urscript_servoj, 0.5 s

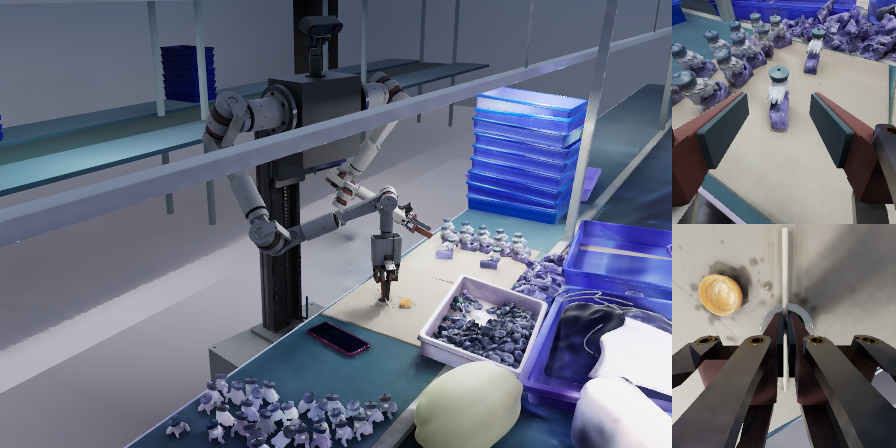R joints 142 -82 -133 -80 41 113 77, 502 -144 30, 0 1 -100, -55 -84 -1, 3. L joints -60 -105 156 -107 96 100 -79, 378 223 101, 65 57 -50, 66 -75 0, 54. Torso joints 614. Base. Camera 1630 -1481 892, -66 66 -34, 71 71 0
servoj([2.4816, -1.4281, -2.3170, -1.3878, 0.7214, 1.9771, 1.3464]) # right
rq_move(247) # right
servoj([-1.0442, -1.8339, 2.7274, -1.8746, 1.6729, 1.7493, -1.3739]) # left
rq_move(80) # left
set_torso([0.614])
set_base([0.000, 0.000, 0.0000])

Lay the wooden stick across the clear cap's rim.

servoj([2.4830, -1.4279, -2.3172, -1.3965, 0.7225, 1.9963, 1.3472]) # right
rq_move(198) # right
rq_move(76) # left
